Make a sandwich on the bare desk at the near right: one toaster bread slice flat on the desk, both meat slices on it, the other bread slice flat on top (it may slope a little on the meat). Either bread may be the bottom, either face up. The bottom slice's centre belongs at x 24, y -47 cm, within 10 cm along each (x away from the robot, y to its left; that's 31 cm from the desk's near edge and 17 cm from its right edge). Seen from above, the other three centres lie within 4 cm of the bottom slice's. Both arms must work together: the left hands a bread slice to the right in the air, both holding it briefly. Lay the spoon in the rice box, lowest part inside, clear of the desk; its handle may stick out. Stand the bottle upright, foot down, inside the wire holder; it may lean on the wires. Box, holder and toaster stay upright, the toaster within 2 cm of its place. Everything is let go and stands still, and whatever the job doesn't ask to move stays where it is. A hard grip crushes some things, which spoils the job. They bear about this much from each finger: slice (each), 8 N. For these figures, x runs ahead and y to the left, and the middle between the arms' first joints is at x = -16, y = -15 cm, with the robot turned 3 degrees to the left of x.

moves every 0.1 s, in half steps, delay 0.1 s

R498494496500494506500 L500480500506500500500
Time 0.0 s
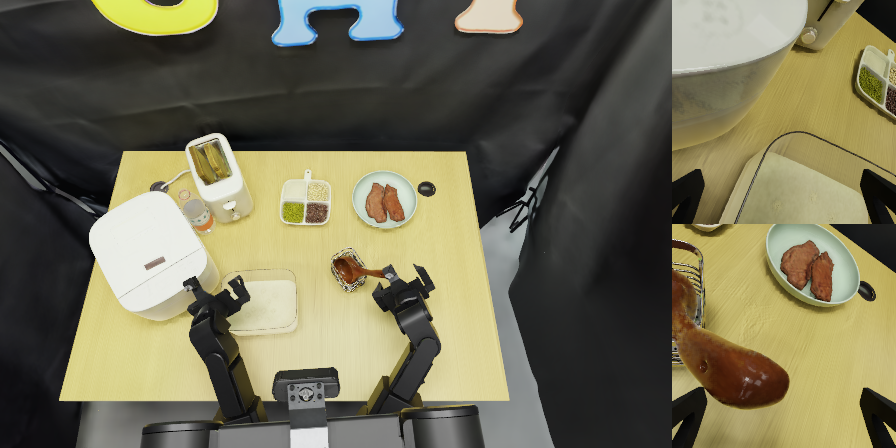C565 R539754333492562578585463538099e531766233 L426755323495563577584461537099e445766222

R495490492499486512500 L502464500510500501500
R507482486499478518500e592504498 L502432498518500501460e459502507
R509478483496470526500e635500493 L506410500524500502460e449502514
R514490473493464520500 L510416501522506508475
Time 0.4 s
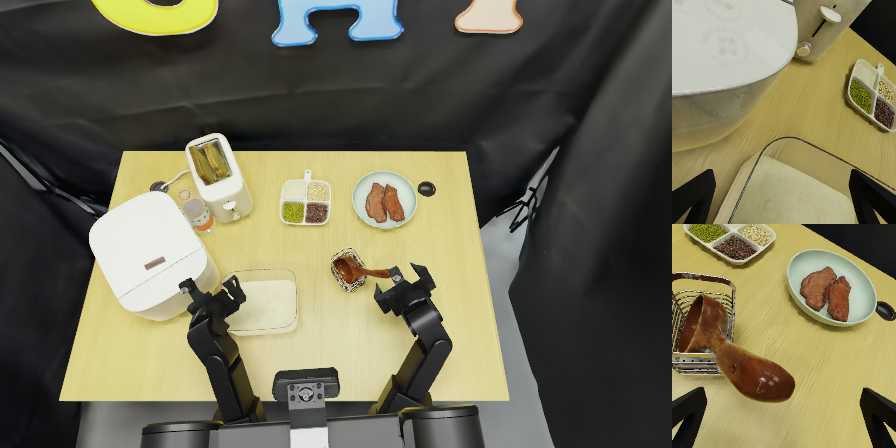C565 R537748330472557577584475549099e540766234 L426748323493558581583459537074e443767223

R500494470490462527500 L510436501518504501495
R500496476490468523500e630472483 L508462499512502501500e469498508
R505500480493474518500e628464481 L508476499508502501500e462498503
R498504476493476512500 L506484500504506504500
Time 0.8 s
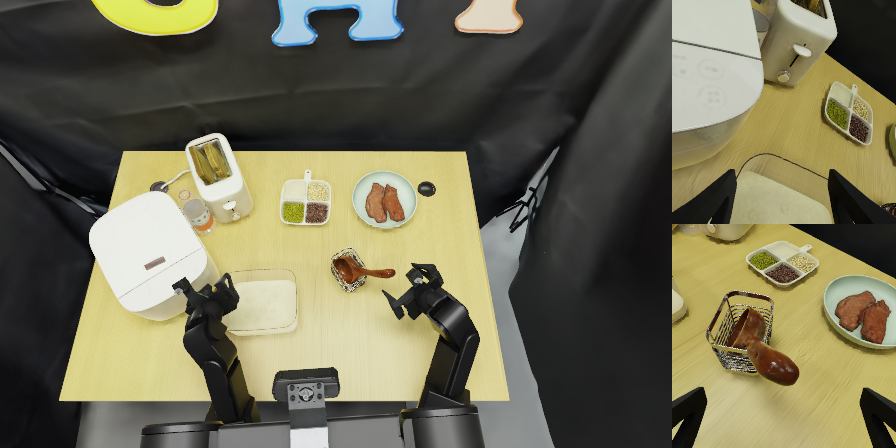C565 R537743326444551565572492568099e565763233 L427738323493551586584456533057e438767225

R499508486493486510500 L502492500
R495504492495490510500e551478490 L504494500
R500508494496492504500e557474490 L504494500e472498500
R503516488494494498500 L504494500e472498500
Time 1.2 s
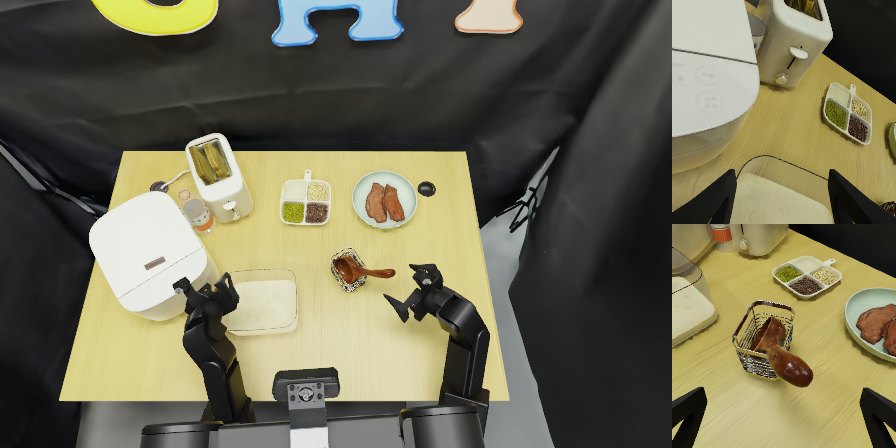C565 R537741324435548559566498575099e577759232 L427737323493550586584457532057e434766226

R496512494 L506492502504504502500
R494510494 L504496500
R494510494 L504500500
R492510493
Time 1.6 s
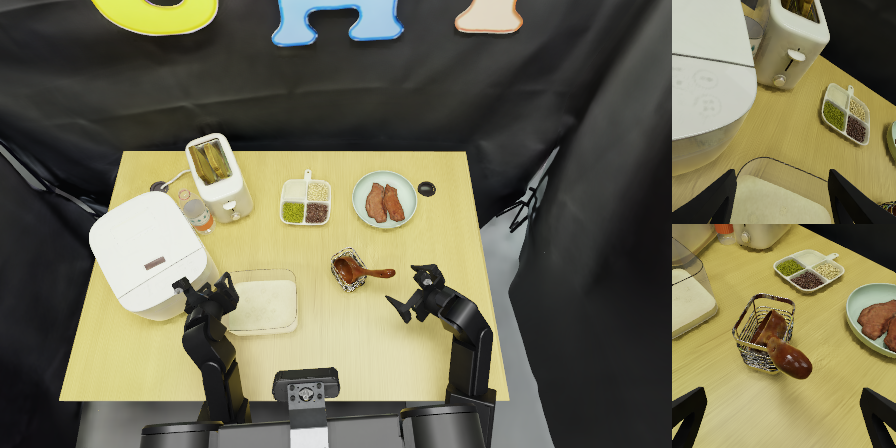C565 R538742324435549558565498576099e581757231 L427736323493549587585457531057e431766226

R496506496
R498502498
hold
hold
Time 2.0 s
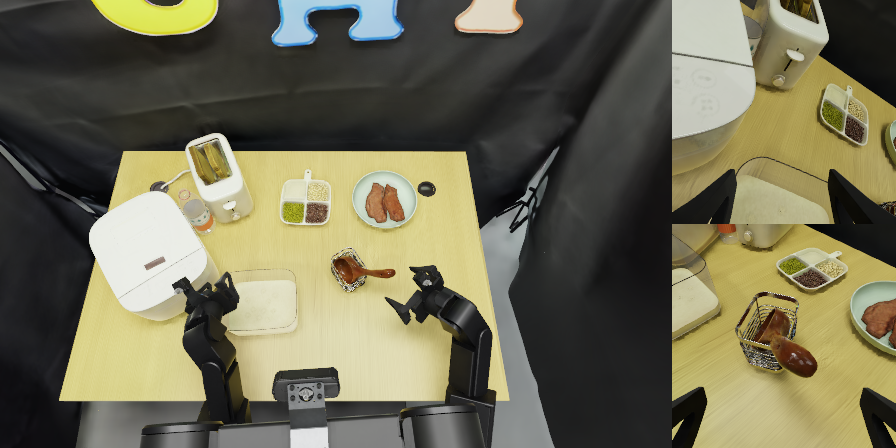C565 R537743323434549557565499576099e581757231 L427736323494549587585457531057e431766226

L508500507500502500500e493500508
L522494528502508498500e484498531
L542486561502518496500e465496568
L558482590502524496500e449488605
L573484605500528500500e437476626
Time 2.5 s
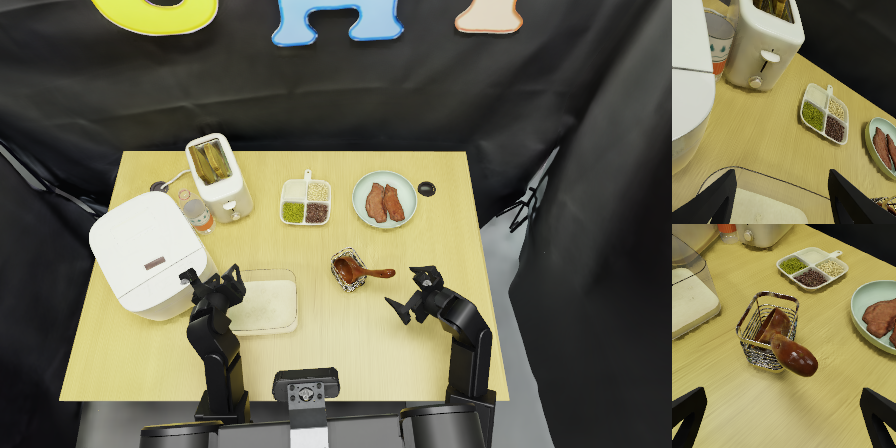C565 R537743323434549557565499576099e581757231 L434733330503546589585452522057e427765235

L581488610496528504500e430458639
L576488614491526509500e425438653
L560492612487522519500e423416657
L534498611484514527500e423394649
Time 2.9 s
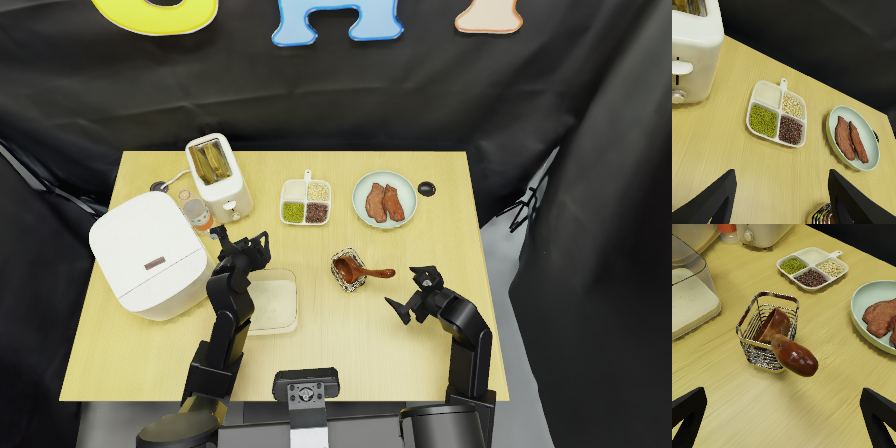C565 R537743323434549557565499576099e581757230 L452728351521548585588452505057e414755263

L501506606480502531500e424376635
L461508602480490535500e428362617
L423500595483480537500e433356596
L390492586485470537500e439358572
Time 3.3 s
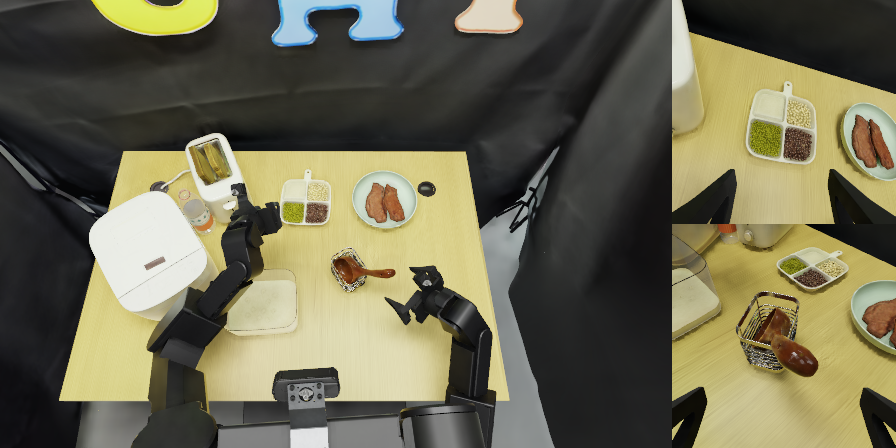C565 R537743323434549557565499576099e581757230 L454726370514561578595469507057e400731289

L368480575488464533500e448366553
L363472561490462527500e457380535
L371468545494464522500e465402520
L394474529497472518500e473428508
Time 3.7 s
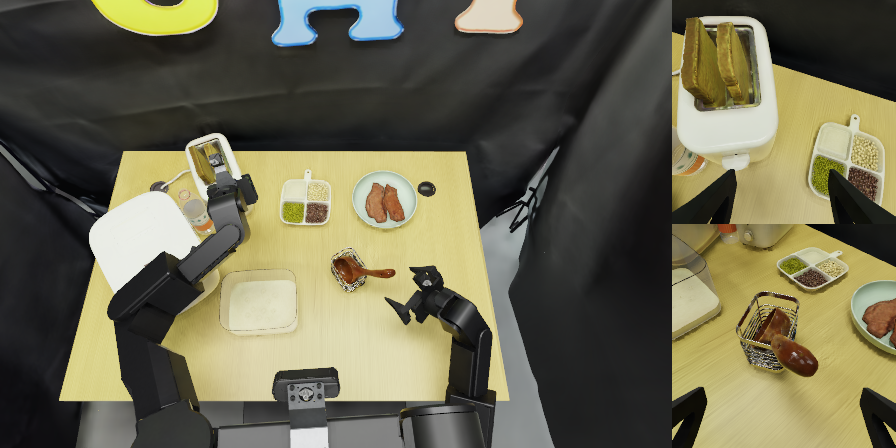C565 R537743323434549557565499576099e581757230 L432721382485567573595488530057e390706299

L429484517497482512500e484456503
L463496507498490504500e494482502
L482502505498494502500
L486502503
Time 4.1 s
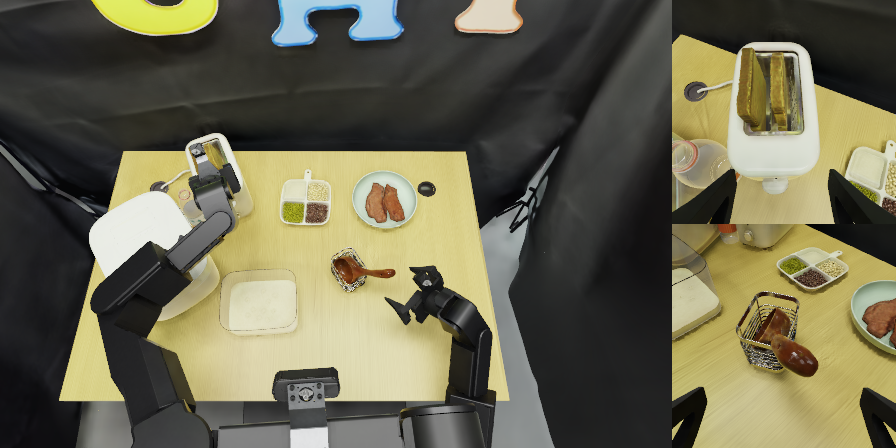C565 R537743323434549557565499576099e581757230 L422718385475566570592494539057e387698300

L486500503
L488496505
L488496505
L490498503
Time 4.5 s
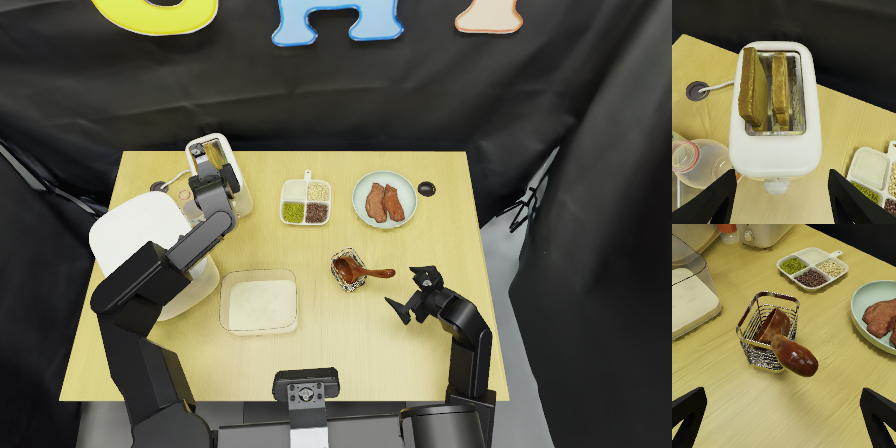C565 R537743323434549557565499576099e581757230 L421718385474567570592495539057e387697301

L494500500
L496500500
L496500500
L496498500
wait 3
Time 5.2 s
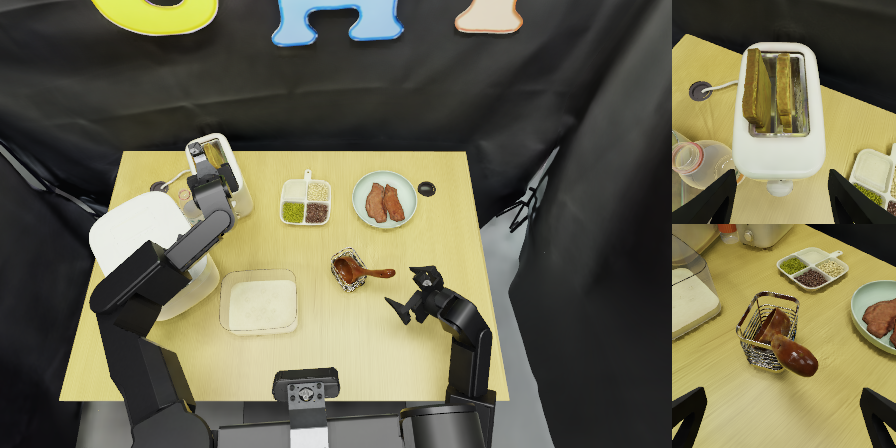C565 R537743323434549557565499576099e581757231 L420718385473567569591495540058e387697301

hold
R496504504504492506471 L493508514500500498476
R491508509505484512471 L488518527496500496476
R495520520503476520485 L481540547491498487487
R496520530506468526500 L482554563489500485500
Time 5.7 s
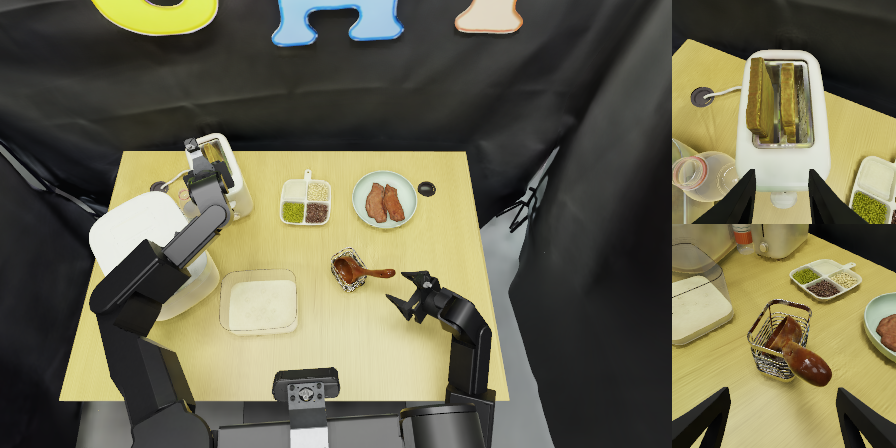C565 R534743322424541551557502582069e582757232 L417718389473567570592495540033e388697301

R503526540504468524500 L482564559485498485500
R501530540504468526500 L478562553485496487500
R497530538504470524481 L481548541489496489500
R495528538500474522481 L490536529493496491500
